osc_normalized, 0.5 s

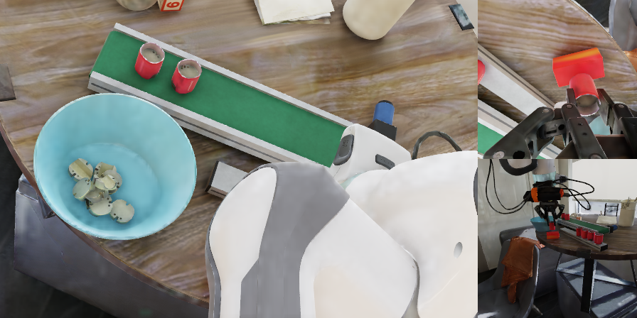R 499 -257 76, 24 11 -96, -41 91 0, 29. Camera 298 0 711, 40 -34 -85, -14 -94 31

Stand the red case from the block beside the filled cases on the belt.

[0.404, 0.014, 0.126, 0.001, -0.004, 0.102, 1.00]
